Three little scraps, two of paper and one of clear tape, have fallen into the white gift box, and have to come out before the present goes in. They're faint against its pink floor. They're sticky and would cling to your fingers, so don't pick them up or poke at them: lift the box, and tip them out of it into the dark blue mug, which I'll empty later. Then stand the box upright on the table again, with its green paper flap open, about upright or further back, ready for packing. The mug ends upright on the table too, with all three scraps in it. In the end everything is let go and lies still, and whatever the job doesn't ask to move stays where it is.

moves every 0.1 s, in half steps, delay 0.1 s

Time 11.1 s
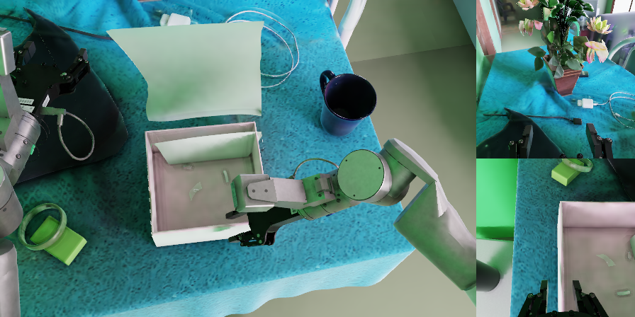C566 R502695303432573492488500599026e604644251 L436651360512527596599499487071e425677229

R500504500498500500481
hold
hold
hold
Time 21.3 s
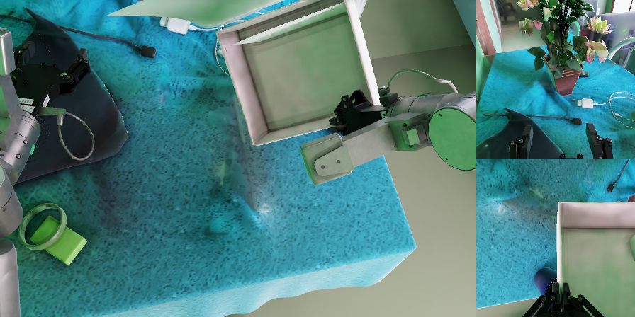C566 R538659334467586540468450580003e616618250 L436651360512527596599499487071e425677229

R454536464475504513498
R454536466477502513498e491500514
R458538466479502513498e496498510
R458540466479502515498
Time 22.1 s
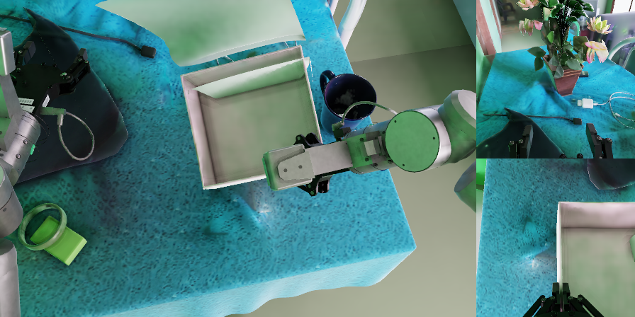C566 R520674319451586515480472594003e612623254 L436651360512527596599499487071e425677229

R458546460477502515498
R454546460477504515498
R456546460477502515498
R458544462479502513498
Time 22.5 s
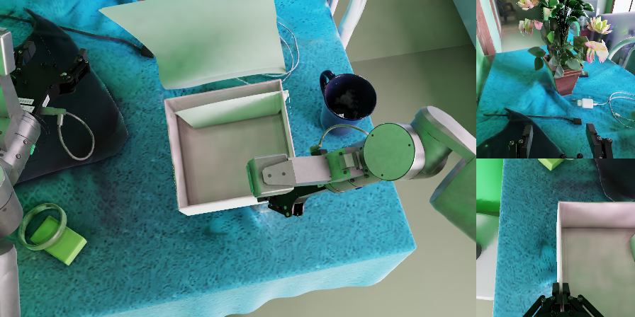C566 R511682312442581503485486598003e610628255 L436651360512527596599499487071e425677229

R463538468483502511498
R469532471485502511498
R475526477488500509498
R483524481492500506498
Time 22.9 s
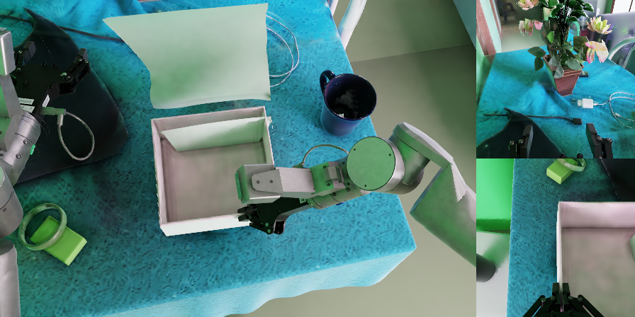C566 R505689306435576495487496599003e608633255 L436651360512527596599499487071e425677229

R485518487494500506498
R489516487496500504498
R488514489496500504498
R492510492
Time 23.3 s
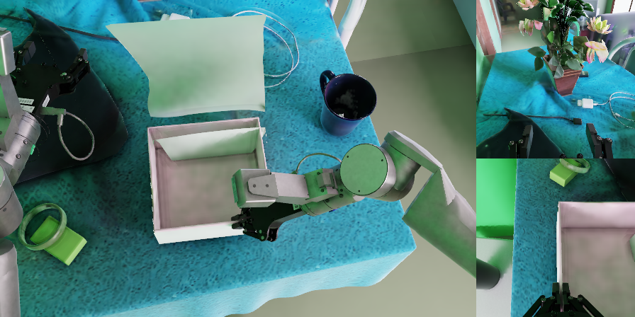C566 R502692304433574492488500599003e607635255 L436651360512527596599499487071e425677229

R496510496
R498514498
R496516498
R496512498
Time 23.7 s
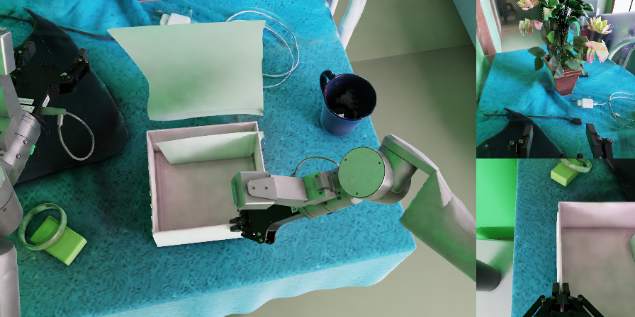C566 R502695304432573492488500599003e607636255 L436651360512527596599499487071e425677229

R498506498
R498506496
R498506496
R500504496
R500504496
R500504496
R500504496
R500504496
R500504498
R500504498
R500504496
R500504496
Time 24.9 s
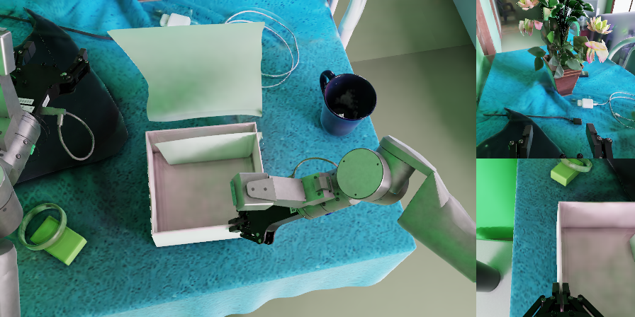C566 R502695304432573492488500599003e606637255 L436651360512527596599499487071e425677229

R500504496
R500504498500500500526
R500504498500500500526
R500502496500500500519
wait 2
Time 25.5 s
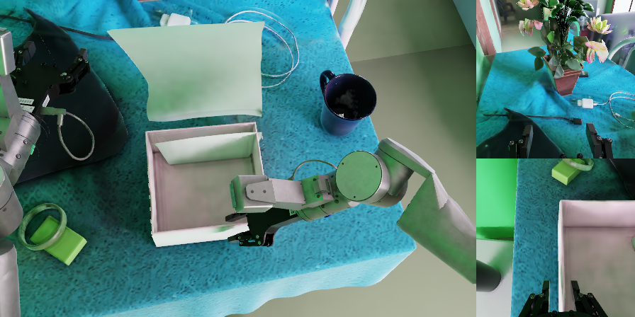C566 R502696303432573492488500599027e606637255 L436651360512527596599499487071e425677229

hold
hold
R510472502500500500512
R520448505500500500512
R534424508502500500525
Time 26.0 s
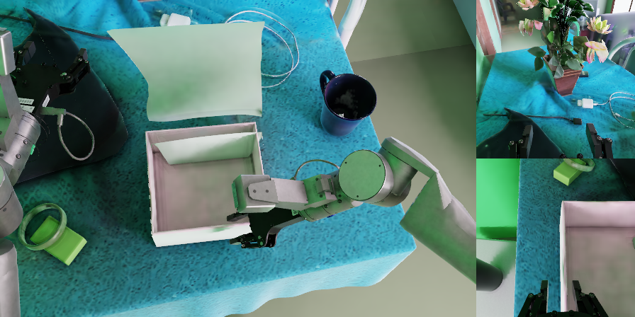C566 R503693303432573491488501599034e608635254 L436651360512527596599499487071e425677229

R546414504502500500519
R556410497502500500525
R563410489502500500516
R540446494502502498510
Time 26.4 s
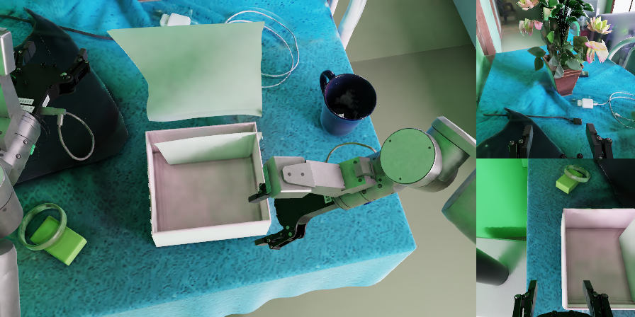C566 R512677301432573490487501599064e613628250 L436651360512527596599499487071e425677229

R514480503
hold
hold
hold
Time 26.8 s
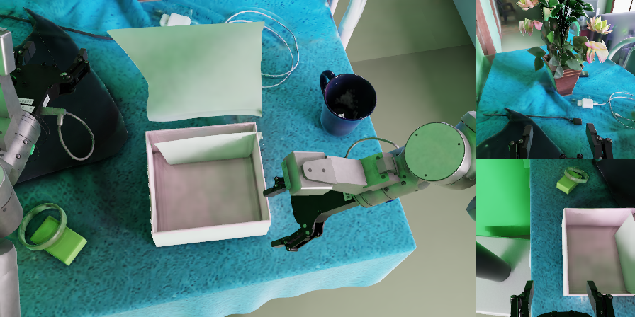C566 R516672301433573491488501599069e616625247 L436651360512527596599499487071e425677229

hold
hold
hold
hold
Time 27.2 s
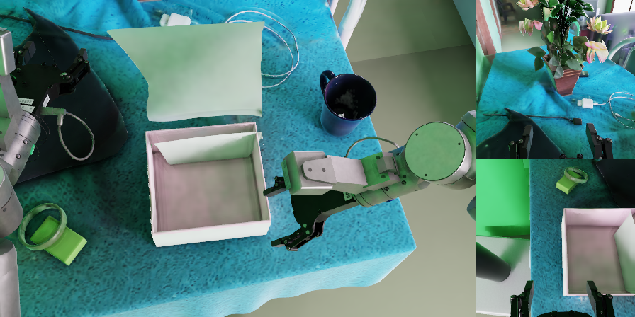C566 R516672301433573492488501599069e616625247 L436651360512527596599499487071e425677229

hold
hold
hold
hold
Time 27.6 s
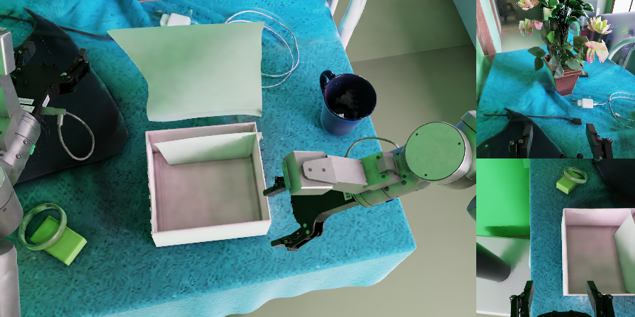C566 R516672301433573492488501599069e616625247 L436651360512527596599499487071e425677229

hold
hold
hold
hold
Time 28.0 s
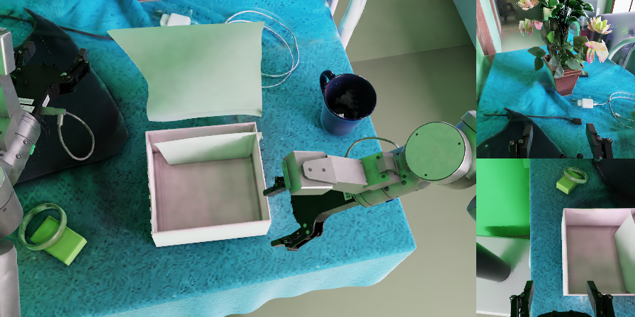C566 R516672301433573492488501599069e616625247 L436651360512527596599499487071e425677229

done
